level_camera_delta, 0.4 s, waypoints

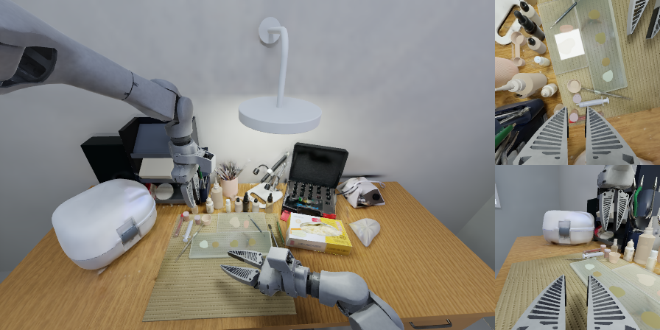R -52 589 348, -89 24 38, 39 -1 92, 39. L -191 511 531, 0 100 0, -19 0 -98, 32. Base. Camera 637, 1 56 83, 100 -1 0

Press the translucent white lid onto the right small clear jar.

done
